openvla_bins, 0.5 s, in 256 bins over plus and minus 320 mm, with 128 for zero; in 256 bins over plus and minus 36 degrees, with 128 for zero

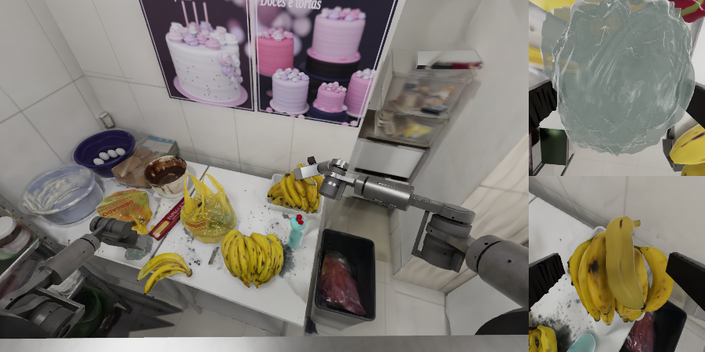R 183 -20 1097, -19 5 98, 96 -22 20, 95. L -566 324 1128, 4 52 85, 99 11 -11, 96. Base. Camera 1087, 0 -66 -75

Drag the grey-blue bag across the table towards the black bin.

128 128 128 128 128 128 255 128 129 129 128 128 127 178 128 128 128
